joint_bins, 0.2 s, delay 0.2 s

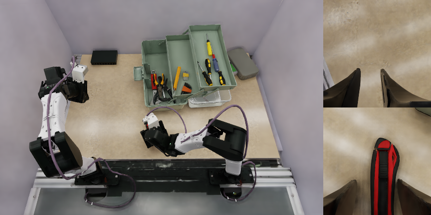R joints 72 107 47 18 31 25, 208 60 22, 68 42 -60, 52 -85 -1, 59. L joints 20 81 69 -42 22 28, 338 376 185, 61 -18 -77, -28 -96 0, 32. Camera -161 15 972, 48 -1 -88, -1 -100 0

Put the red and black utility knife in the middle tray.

128 128 128 128 128 129 0 128 128 128 128 128 128 87
